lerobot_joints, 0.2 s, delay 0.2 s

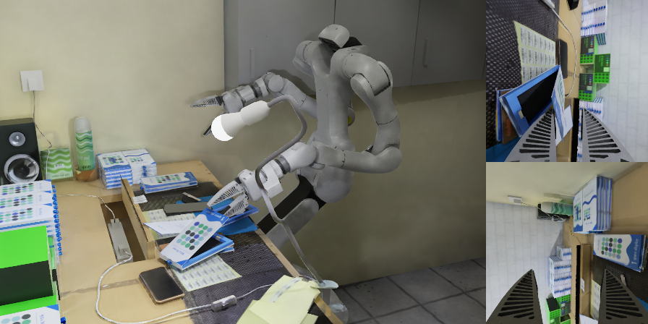R joints -127 12 9 -167 96 -14 -56, 434 -253 267, 92 0 -38, -38 0 -92, 119. L joints 113 -1 -3 -135 -89 -3 41, 537 275 127, 90 9 -42, 42 4 91, 48. Camera 972 1679 820, -33 -88 -34, -94 35 0
{"right_j1.pos": -127.0, "right_j2.pos": 12.1, "right_j3.pos": 9.3, "right_j4.pos": -166.8, "right_j5.pos": 96.4, "right_j6.pos": -14.4, "right_j7.pos": -56.4, "right_grip.pos": 99, "left_j1.pos": 113.0, "left_j2.pos": -1.5, "left_j3.pos": -2.6, "left_j4.pos": -135.2, "left_j5.pos": -89.0, "left_j6.pos": -3.0, "left_j7.pos": 41.5, "left_grip.pos": 40}

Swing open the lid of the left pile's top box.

{"right_j1.pos": -127.0, "right_j2.pos": 12.1, "right_j3.pos": 9.3, "right_j4.pos": -166.8, "right_j5.pos": 96.4, "right_j6.pos": -14.4, "right_j7.pos": -56.4, "right_grip.pos": 97, "left_j1.pos": 112.9, "left_j2.pos": -1.4, "left_j3.pos": -2.8, "left_j4.pos": -135.4, "left_j5.pos": -89.1, "left_j6.pos": -2.9, "left_j7.pos": 41.7, "left_grip.pos": 42}
